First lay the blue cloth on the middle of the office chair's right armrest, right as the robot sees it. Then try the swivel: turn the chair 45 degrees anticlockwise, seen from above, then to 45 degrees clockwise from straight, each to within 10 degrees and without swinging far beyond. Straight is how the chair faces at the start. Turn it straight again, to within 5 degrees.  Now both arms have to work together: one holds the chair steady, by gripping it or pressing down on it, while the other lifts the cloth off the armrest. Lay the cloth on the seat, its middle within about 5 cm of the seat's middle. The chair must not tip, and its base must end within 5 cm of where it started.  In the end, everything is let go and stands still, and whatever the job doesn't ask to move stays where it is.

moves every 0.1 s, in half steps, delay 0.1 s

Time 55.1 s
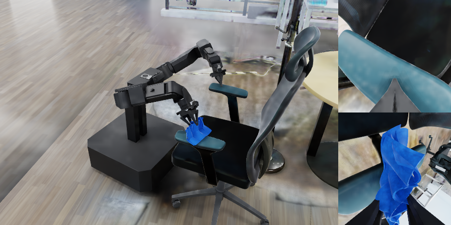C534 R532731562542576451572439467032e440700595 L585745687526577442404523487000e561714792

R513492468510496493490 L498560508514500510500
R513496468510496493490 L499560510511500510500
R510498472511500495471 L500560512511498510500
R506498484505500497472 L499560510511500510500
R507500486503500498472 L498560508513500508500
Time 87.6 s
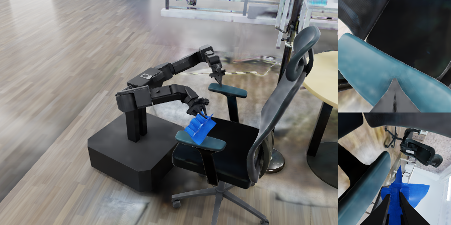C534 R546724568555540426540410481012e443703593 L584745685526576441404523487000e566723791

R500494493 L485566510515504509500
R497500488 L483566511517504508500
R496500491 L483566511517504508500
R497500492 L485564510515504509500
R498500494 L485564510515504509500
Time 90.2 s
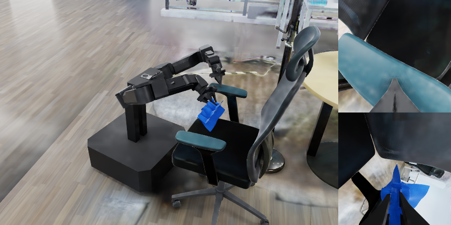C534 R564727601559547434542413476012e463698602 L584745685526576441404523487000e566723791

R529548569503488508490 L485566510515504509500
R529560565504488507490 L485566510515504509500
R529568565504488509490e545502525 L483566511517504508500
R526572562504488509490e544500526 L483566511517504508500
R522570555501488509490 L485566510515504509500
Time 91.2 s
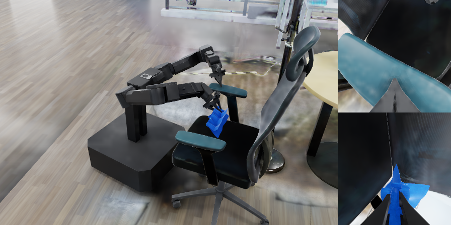C534 R576752621563556447550418473012e480704607 L584745685526576441404523487000e566723791

R513582542503488508490 L485566510517504508500
R511582538501490509490 L485566510517504508500
R508584533500490507490 L485564510515504509500
R507582529499492506490 L486566512515504509500
R502582525500494507490 L485566510515504509500
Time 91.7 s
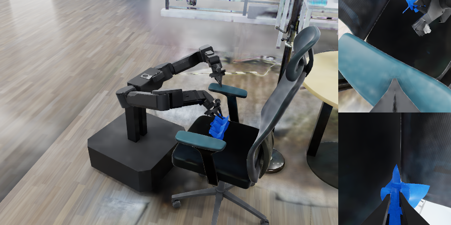C534 R580770626564559452553420473012e488712607 L584745685526576441404523487000e566723791

R502558525499494506490 L485566510515504509500
R501546523498494504490 L483566511515504509500
R500540519498494501490 L485566510517504508500
R498546518499494503490 L485566510517504508500
R496546519499494506490 L485566510515504509500
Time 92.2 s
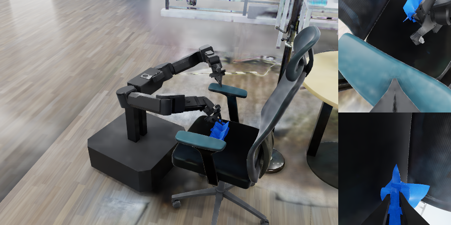C534 R581779626565560452554420473012e492718607 L584745685526576441404523487000e566723791

R496534519499494506490 L485564510515504509500
R499528520498494504490e512524499 L485566510515504509500
R500528519498496504490e511526498 L485566510517504508500
R499530520 L485566510517504508500
R500520514 L485566510515504509500
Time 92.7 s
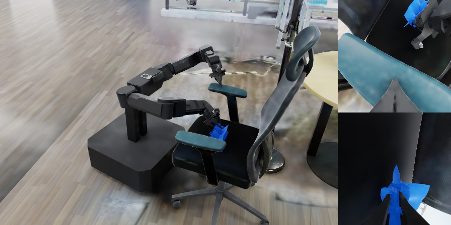C534 R580786627563561452556421474012e493723606 L584745685526576441404523487000e566723791

R502516513 L485566510515504509500
R500516514 L485564510515504509500
R500512514 L485566510515504509500
R500508514 L485566510517504508500
R500508514 L483566511517504508500
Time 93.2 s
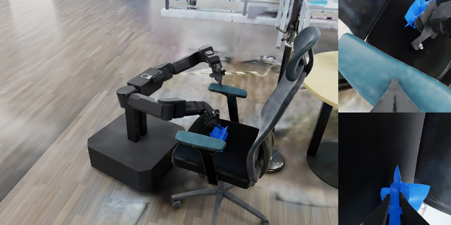C534 R580787627563561452556421474012e494724606 L584745685526576441404523487000e566723791

R500508514 L485566510515504509500
R502506513 L485566510515504509500
R502506511 L485566510517504508500
R501504504 L485564510517504508500
L485564510515504509500
L486564512515504509500
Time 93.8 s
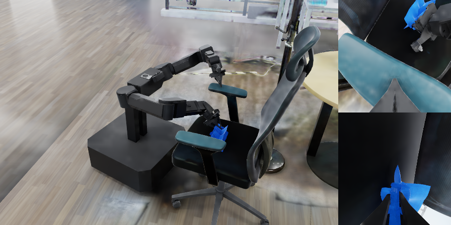C534 R580788629564561453556421474012e495724606 L584745685526576441404523487000e566723791

L485566510515504509500
R500502500500498500539 L488552508514504507500
R500502500500498500539 L490540507511502505500
R499500498500500500531 L496526505507502503500
R499500498500500500510 L499514503504500502500
L501504502
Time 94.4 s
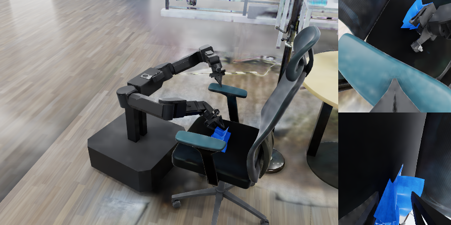C534 R580788629564561454556421475048e495724606 L584745685526576441404524488000e566723791

L502492503501498502500
R491494511 L504484502
R482490527 L503480501
R472482548 L504468499
R466474558 L503460498
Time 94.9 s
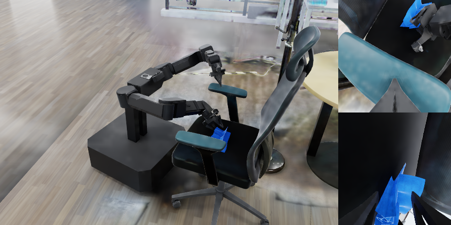C534 R578788630563561452557422475049e494724606 L584744686525578442403522488000e566722791

R460446560 L504450499
R453424553 L503440501
R458416530 L502440506e483470504
R461418509e453426505 L499446510e481470508
R467436490e454432506 L502460511
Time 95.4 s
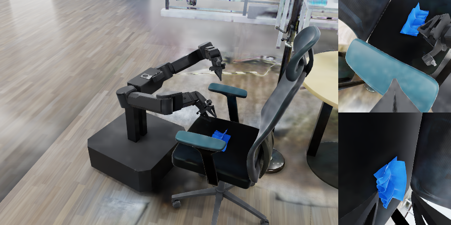C534 R568776641564562454558422475049e491716608 L583733687525577442403522488000e564718791

R471434488 L502472511
R471454493 L499476510
R472456494 L498472511
R479454497e464450514 L498474508e482478509
R487464499e471450522 L500480507e479476509
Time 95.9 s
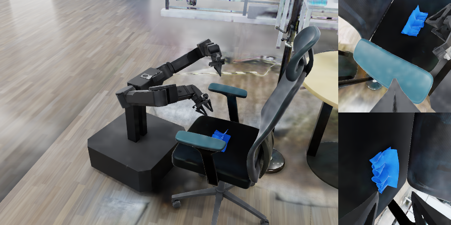C534 R562765640564562454558422475049e483705608 L582727689525578442403522488000e562715792

R486470493 L506484508
R486486497 L504490507
R487486499 L503492505
R488480496e478470514 L503488505
R489476495e477468515 L503488505e483482507
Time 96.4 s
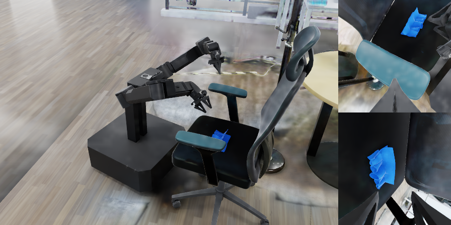C534 R560760641564562455557422475049e479698611 L581725690525577442403523488000e559711793

R487476492 L504486507e481478508
R490486499 L506486508
R492492498 L504494502
R493492497 L503498501
R495492496 L503496501
